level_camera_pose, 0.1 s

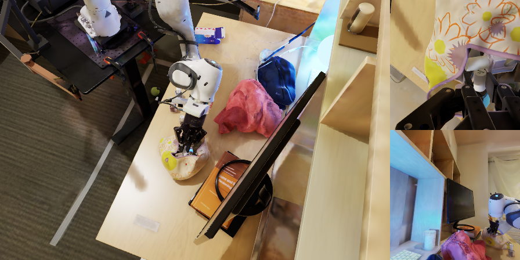R -50 1055 456, -30 75 -58, 85 48 19, 23. Camera 1138, -1 89 45, 100 1 0
R488764364470575442585548519023

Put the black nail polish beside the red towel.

R489765363471576442586548519024
